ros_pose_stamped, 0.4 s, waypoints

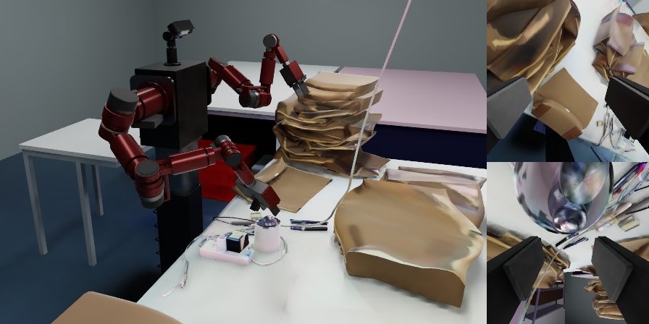R 520 -308 149, 30 50 -81, -85 52 0, 49. L 463 400 419, 55 -1 -84, 49 -81 33, 78. Camera 936 -1742 866, -32 88 -34, 94 34 0
right_pose: {position: {x: 0.5202, y: -0.3083, z: 0.1490}, orientation: {x: -0.466, y: 0.829, z: 0.151, w: 0.269}}
right_gripper: {position: 0.0486}
left_pose: {position: {x: 0.4630, y: 0.4003, z: 0.4194}, orientation: {x: 0.912, y: 0.295, z: 0.270, w: 0.094}}
left_gripper: {position: 0.0776}

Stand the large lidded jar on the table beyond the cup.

right_pose: {position: {x: 0.5194, y: -0.3082, z: 0.1155}, orientation: {x: -0.467, y: 0.829, z: 0.152, w: 0.267}}
right_gripper: {position: 0.0477}
